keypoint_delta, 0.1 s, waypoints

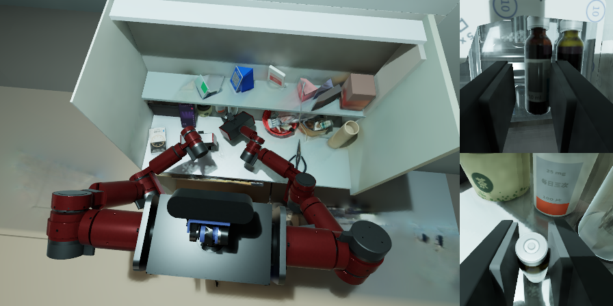R 1 1133 624, -50 56 66, 79 -1 61, 17. L -107 1155 488, 14 97 21, 99 -14 0, 22. Camera 1184, 2 93 36, 100 -2 0

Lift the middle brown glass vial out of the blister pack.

R501501501502500501494501495 L498503499504499501495500502
